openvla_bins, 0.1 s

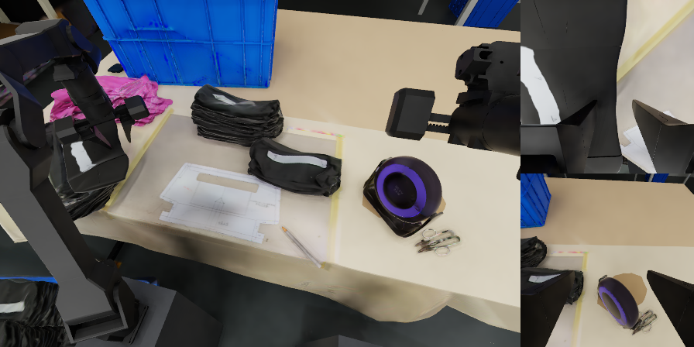R 276 -79 383, 19 -23 96, 97 17 -15, 86. L -347 -77 614, 1 62 79, 86 -41 30, 41. Camera 543, -1 -58 -81

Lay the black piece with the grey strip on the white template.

128 128 128 128 128 128 255 128 127 128 129 129 128 113
